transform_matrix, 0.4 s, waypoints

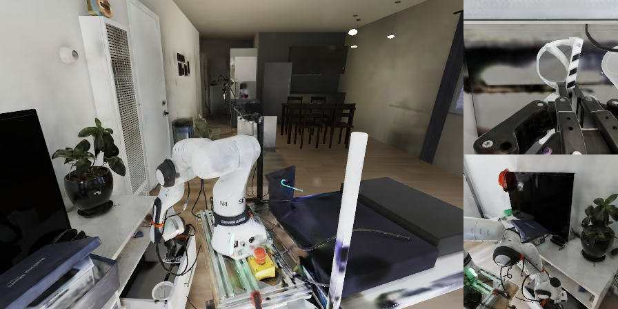R 219 -453 224, -5 6 -100, 32 95 4, 9. Camera 170 668 1247, -25 -91 -33, -96 26 0
matrix: -0.947 0.317 -0.049 0.219 0.314 0.948 0.056 -0.453 0.064 0.038 -0.997 0.224; gripper: 0.009

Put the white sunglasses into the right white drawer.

matrix: -0.947 0.319 -0.043 0.225 0.317 0.947 0.054 -0.462 0.058 0.038 -0.998 0.226; gripper: 0.000
